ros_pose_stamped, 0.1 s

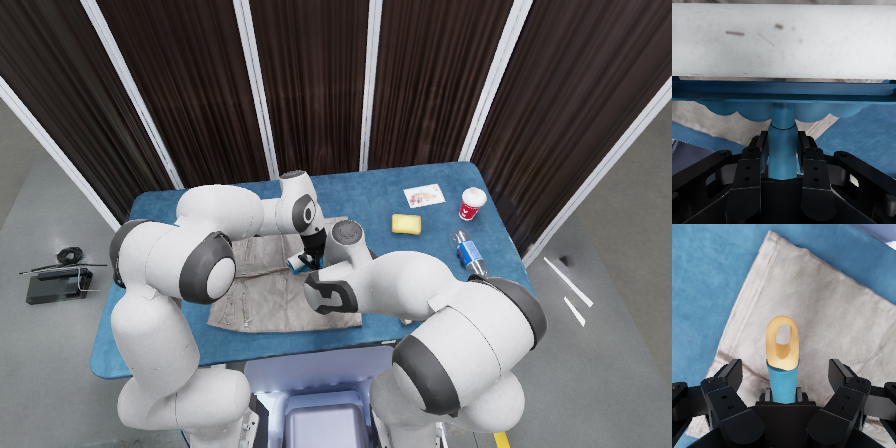R 345 -72 137, 13 8 -99, -49 87 0, 76. L 398 -44 114, -39 -23 -89, 51 -86 -1, 26. Camera -164 -46 1181, 56 -3 -83, -6 -100 0
right_pose: {position: {x: 0.3448, y: -0.0721, z: 0.1370}, orientation: {x: -0.253, y: 0.964, z: 0.021, w: 0.074}}
right_gripper: {position: 0.0762}
left_pose: {position: {x: 0.3983, y: -0.0437, z: 0.1140}, orientation: {x: 0.937, y: 0.258, z: -0.226, w: 0.058}}
left_gripper: {position: 0.0256}

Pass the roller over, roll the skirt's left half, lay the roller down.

right_pose: {position: {x: 0.3259, y: -0.0878, z: 0.1839}, orientation: {x: -0.262, y: 0.962, z: 0.021, w: 0.077}}
right_gripper: {position: 0.0849}
left_pose: {position: {x: 0.3982, y: -0.0409, z: 0.1147}, orientation: {x: 0.939, y: 0.253, z: -0.228, w: 0.056}}
left_gripper: {position: 0.0003}
